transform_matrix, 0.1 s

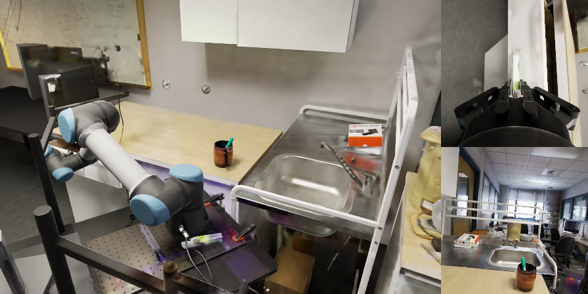R 777 308 -79, 62 -40 -68, 38 -61 70, 21. Camera -890 395 748, 77 -46 -44, -51 -86 0
matrix: 0.686 0.377 0.622 0.777 0.691 -0.605 -0.395 0.308 0.228 0.701 -0.675 -0.079; gripper: 0.021

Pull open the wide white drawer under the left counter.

matrix: 0.687 0.403 0.604 0.761 0.685 -0.638 -0.353 0.332 0.243 0.656 -0.714 -0.080; gripper: 0.000
